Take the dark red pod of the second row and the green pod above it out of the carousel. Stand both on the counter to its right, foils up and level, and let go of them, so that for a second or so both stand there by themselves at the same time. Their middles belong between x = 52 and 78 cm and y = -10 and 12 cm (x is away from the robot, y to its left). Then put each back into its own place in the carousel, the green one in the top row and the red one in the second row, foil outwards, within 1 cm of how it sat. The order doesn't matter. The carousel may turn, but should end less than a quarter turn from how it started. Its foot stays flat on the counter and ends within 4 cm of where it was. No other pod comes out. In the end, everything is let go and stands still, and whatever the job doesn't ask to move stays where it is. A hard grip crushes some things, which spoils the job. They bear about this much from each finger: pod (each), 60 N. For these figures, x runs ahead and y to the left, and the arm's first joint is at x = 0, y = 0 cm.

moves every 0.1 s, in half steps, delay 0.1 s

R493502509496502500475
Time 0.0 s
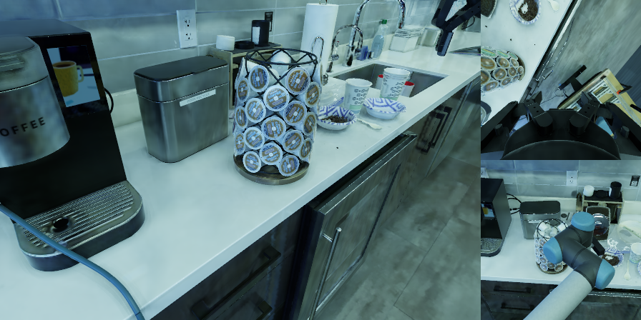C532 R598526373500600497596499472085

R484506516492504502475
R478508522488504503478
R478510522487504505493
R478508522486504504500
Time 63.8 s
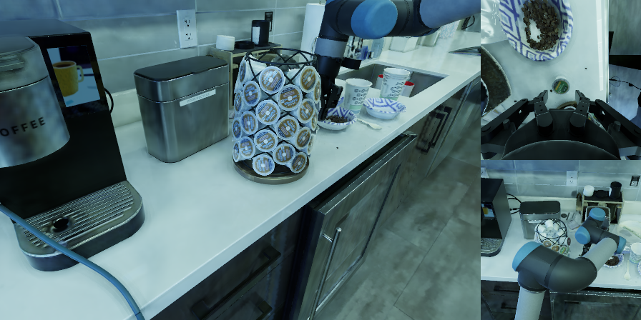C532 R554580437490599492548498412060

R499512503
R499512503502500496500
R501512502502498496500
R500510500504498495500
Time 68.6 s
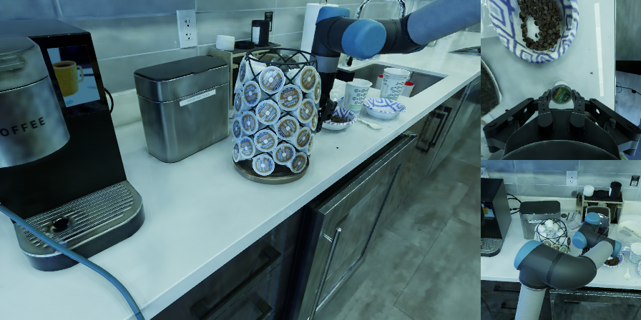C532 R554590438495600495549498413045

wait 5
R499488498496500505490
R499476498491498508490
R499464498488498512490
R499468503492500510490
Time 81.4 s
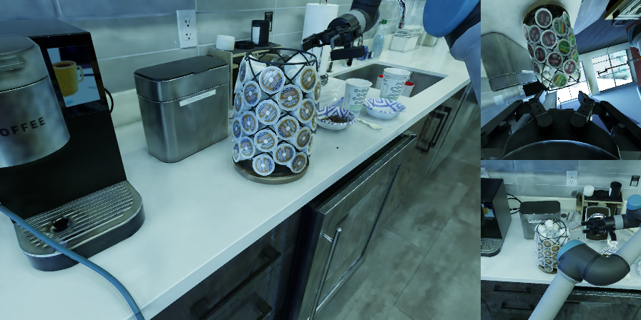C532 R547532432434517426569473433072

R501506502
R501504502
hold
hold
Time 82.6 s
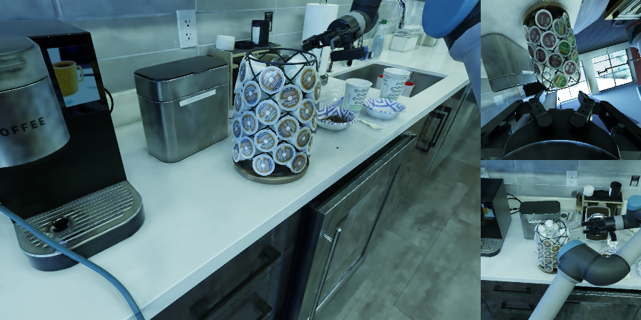C532 R547533433434516426569473433072

hold
hold
hold
hold
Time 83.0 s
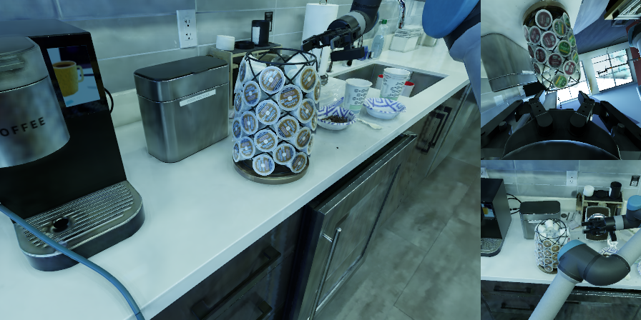C532 R547533433434516426569473433072

done
